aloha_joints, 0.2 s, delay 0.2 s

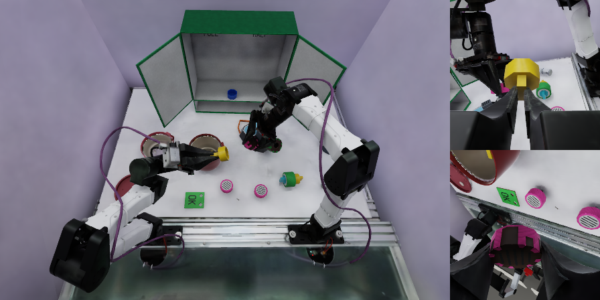R joints 25 105 103 -74 -30 40, 283 -56 206, -4 54 -84, -21 -83 -52, 52. L joints -21 58 21 73 60 -16, 186 71 297, 7 -96 29, -96 -14 -23, 9. Camera -107 37 850, 49 0 -87, -1 -100 0
[-0.370, 1.021, 0.370, 1.266, 1.053, -0.283, 0.12, 0.433, 1.831, 1.794, -1.292, -0.524, 0.695, 0.63]

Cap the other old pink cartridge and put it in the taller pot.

[-0.378, 1.035, 0.383, 1.289, 1.000, -0.267, 0.00, 0.435, 1.512, 1.532, -0.947, -1.034, 0.951, 0.13]
